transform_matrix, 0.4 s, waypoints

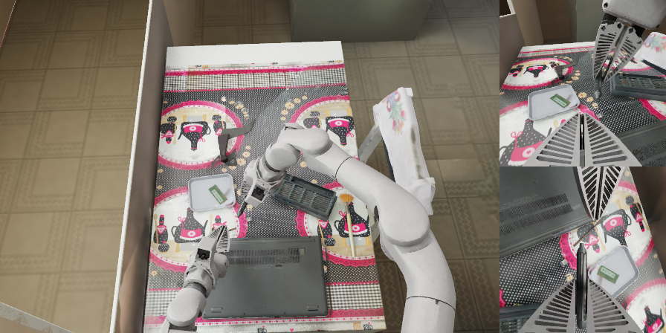R 593 21 124, 7 30 -95, 40 87 30, 15. L 492 96 113, 82 -23 -52, -27 -96 0, 2. Camera 36 6 1309, 49 1 -87, -2 -100 -2
right matrix: -0.914 0.399 0.067 0.593 0.400 0.865 0.302 0.021 0.062 0.303 -0.951 0.124; gripper: 0.015
left matrix: 0.498 -0.273 0.823 0.492 -0.143 -0.962 -0.233 0.096 0.855 -0.002 -0.518 0.113; gripper: 0.002

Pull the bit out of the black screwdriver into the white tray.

right matrix: -0.643 0.756 0.121 0.610 0.758 0.606 0.242 -0.039 0.109 0.248 -0.963 0.114; gripper: 0.007
left matrix: 0.719 -0.196 0.667 0.605 -0.278 -0.960 0.018 0.158 0.637 -0.198 -0.745 0.086; gripper: 0.000
